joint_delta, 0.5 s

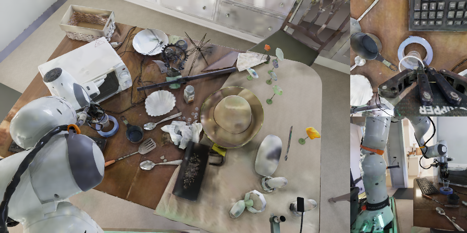R joints 17 18 3 -120 -14 137 40, 546 177 99, 3 -14 -99, 18 97 -14, 6. Camera 82 -193 1038, 46 1 -89, 3 -100 0

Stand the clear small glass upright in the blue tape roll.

R494515507514505493495494
